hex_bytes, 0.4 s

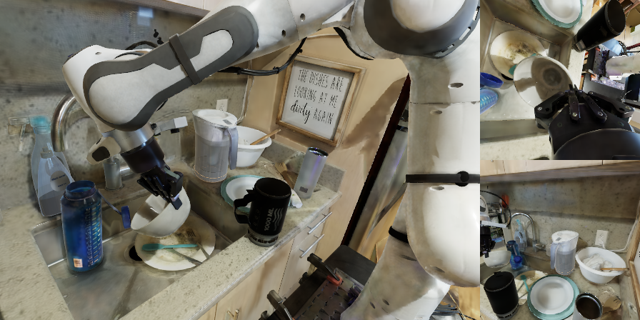R -103 362 495, 48 87 9, 79 -39 -47, 5. Camera 687, 6 42 90, 99 -13 0

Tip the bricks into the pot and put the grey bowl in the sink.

6C66889EC9E06EA766FF6
